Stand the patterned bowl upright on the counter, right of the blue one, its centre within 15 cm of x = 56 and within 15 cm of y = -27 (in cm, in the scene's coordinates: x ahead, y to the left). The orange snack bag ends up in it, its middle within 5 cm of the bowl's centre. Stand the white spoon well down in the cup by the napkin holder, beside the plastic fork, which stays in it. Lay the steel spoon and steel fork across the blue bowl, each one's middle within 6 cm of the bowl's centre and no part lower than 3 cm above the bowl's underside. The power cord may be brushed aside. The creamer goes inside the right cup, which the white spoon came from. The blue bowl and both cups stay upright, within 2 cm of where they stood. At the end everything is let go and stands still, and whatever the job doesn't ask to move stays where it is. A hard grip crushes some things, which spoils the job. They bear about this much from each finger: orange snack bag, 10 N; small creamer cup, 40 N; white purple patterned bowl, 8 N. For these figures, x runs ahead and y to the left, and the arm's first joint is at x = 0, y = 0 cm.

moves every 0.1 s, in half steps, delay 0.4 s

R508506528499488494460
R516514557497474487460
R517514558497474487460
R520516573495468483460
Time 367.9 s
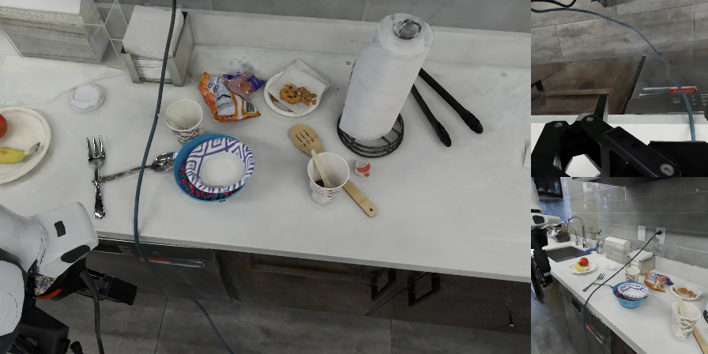C563 R437668285520598498405520525088e441573171

R524516587495464481460
R521510576495470483470
R521512582494468485480
R522512590494464482490
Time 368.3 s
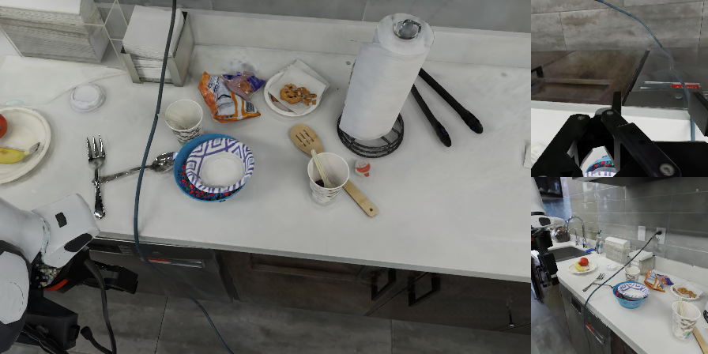C563 R439670289525597500404524516059e441571175

R519508578494470485500
R520512583495466483500
R522512590494462482500
R519508575497468485500
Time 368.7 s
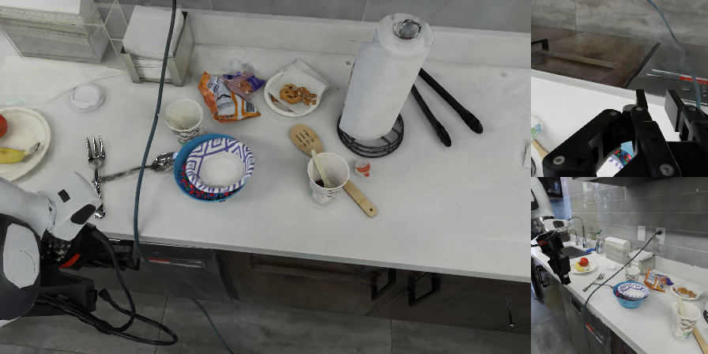C563 R442672299532595504405532502024e440567186

R520512580495468483500
R522514590495464483500
R519510578496470486500
R519512585494468485500
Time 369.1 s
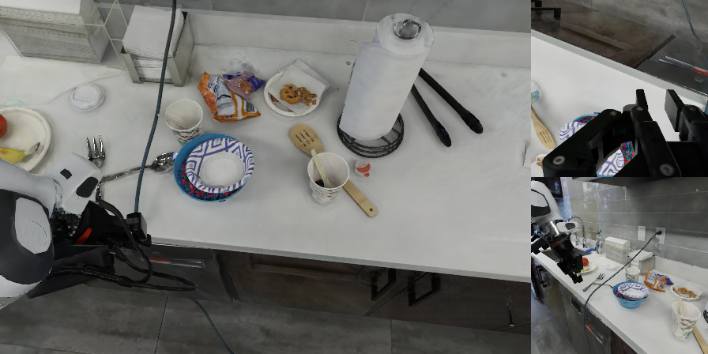C563 R445675310539592508410540486024e439564197

R522514593494464482500
R516510578497468485500
R517512581496468486500
R516512578496468486500
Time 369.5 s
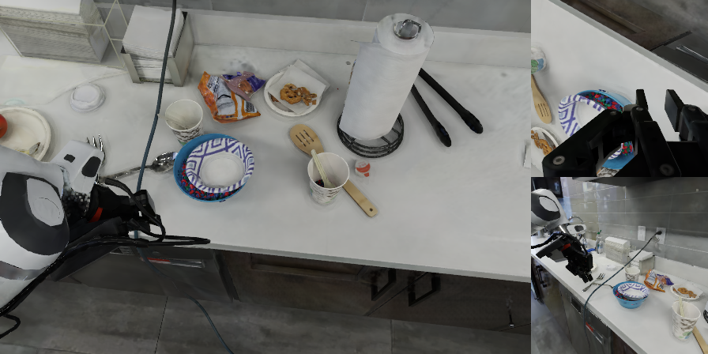C563 R448677318544589513415546474024e440563206

R516508578497470485500
R512506561498478490500
R510506554498480493500
R508502550498482493500
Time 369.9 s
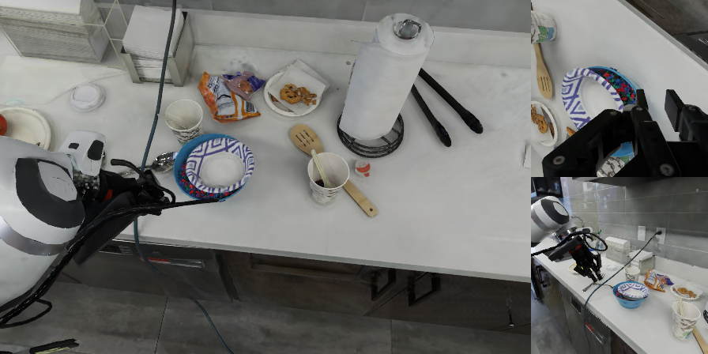C563 R451679329549585519425553459024e441563217

R510500547499482492500
R509500543499484492500
R508500540499484494500
R508500538499486494500
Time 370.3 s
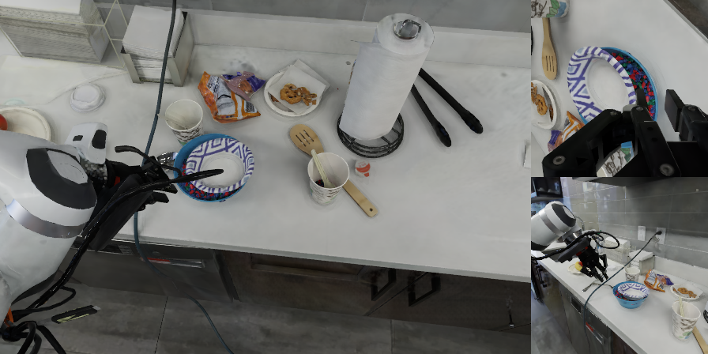C563 R453681336551583523433556451024e443564223

R507498536499486494500
R508498535499488494500
R506498531498488496500
R505496525500492497500
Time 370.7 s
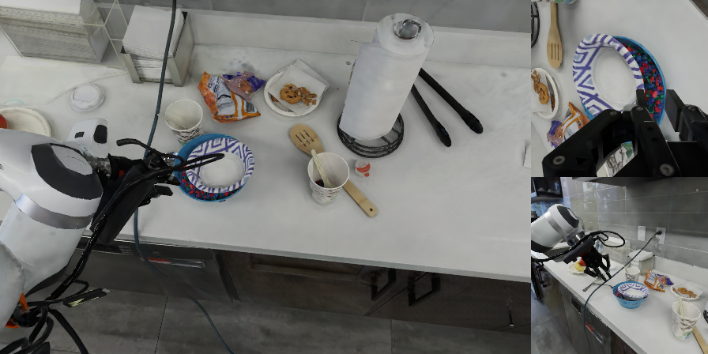C563 R454682341553581526438558447024e444564227

R505494522500494497500
R505494519
R505494517
R503494515
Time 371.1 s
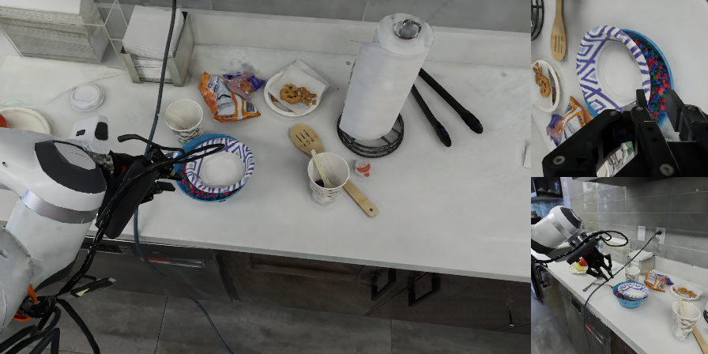C563 R454683343553580528441559444024e444565229

R504492514
R503494513
R502496510
R501498506
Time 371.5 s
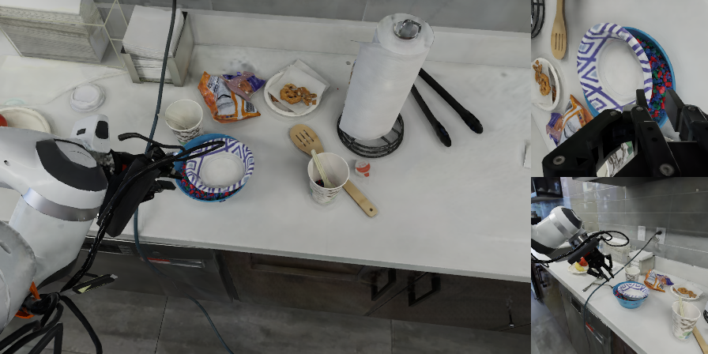C563 R454683344553580529442559444024e445565230

R499500502
hold
hold
hold
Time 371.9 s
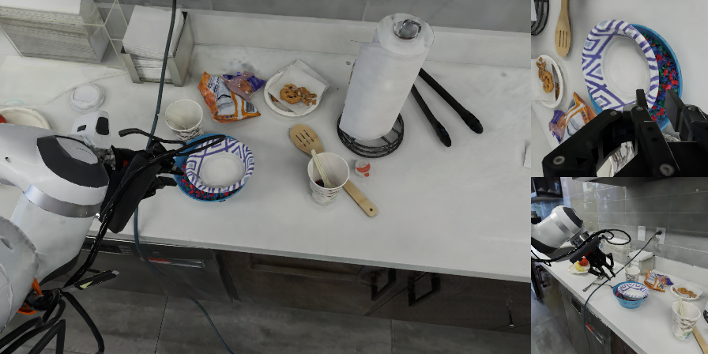C563 R455682346553579529443559443024e445565231

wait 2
R503520503
R506538508499500502500
R511554512
R515560517
R518558520
R521554522502504504500
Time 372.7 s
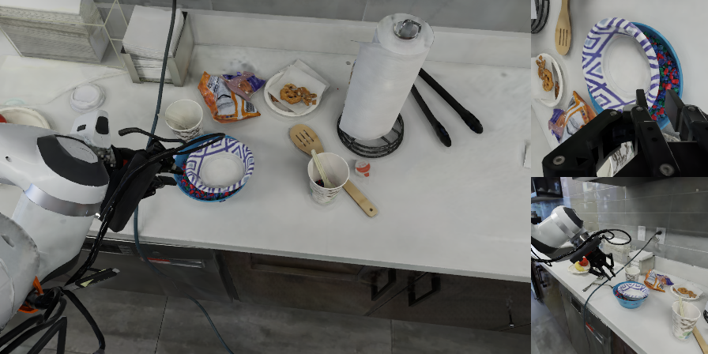C563 R455683346554579529444559442024e445565232

R524550522505504504500
R525546523505504504500
R525544520505506504500
R519538518503506503500
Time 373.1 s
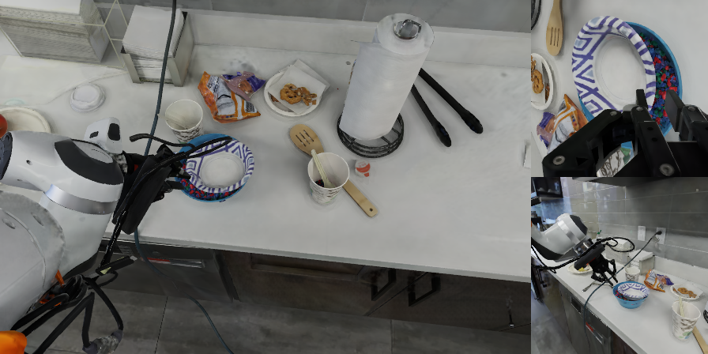C563 R457690347553580529445558440024e447567237

R516534515503504503500
R508524512505504504500
R507520511505504504500
R508516509505504504500
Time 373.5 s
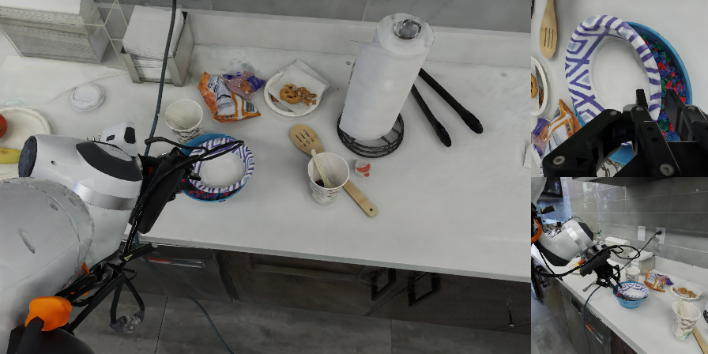C563 R461696349553580529445558440024e450569243

R508516509505504504500
R510518510503504503500
R511520509504504501500
R506518508504504501500
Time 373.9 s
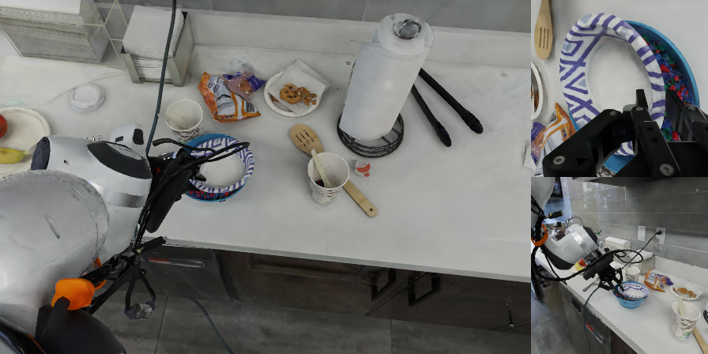C563 R463700351553580528445558440024e452571247

R503514505505504504500
R500508503505506504500
R500504503505506504500
R500502503504504501500
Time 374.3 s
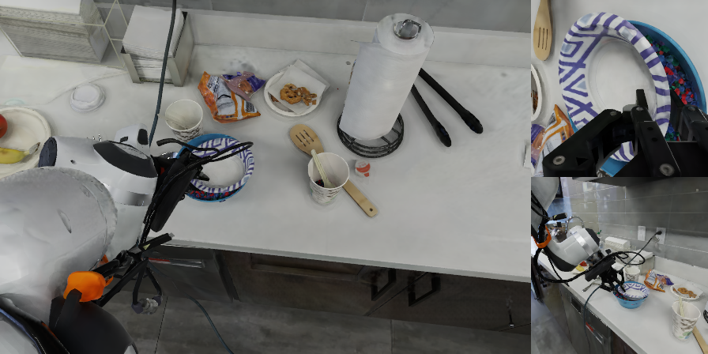C563 R465702352553580528445558440024e452572248

R502502501504504501500
R500504500
hold
R496502499
